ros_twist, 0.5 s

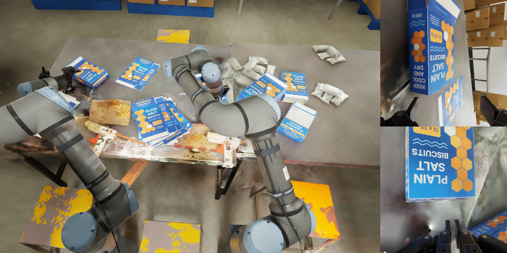R 712 -203 97, 31 -26 -91, 39 -84 37, 10. L 805 590 118, 79 -39 -47, 42 -22 88, 88. Camera -113 -49 1037, 56 0 -83, 3 -100 2

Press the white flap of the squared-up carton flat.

right_twist: {linear: {x: 0.018, y: 0.009, z: -0.056}, angular: {x: -0.01, y: 0.01, z: 0.00}}
right_gripper: {position: 0.000}
left_twist: {linear: {x: 0.000, y: 0.000, z: 0.000}, angular: {x: 0.00, y: 0.00, z: 0.00}}
left_gripper: {position: 0.088}
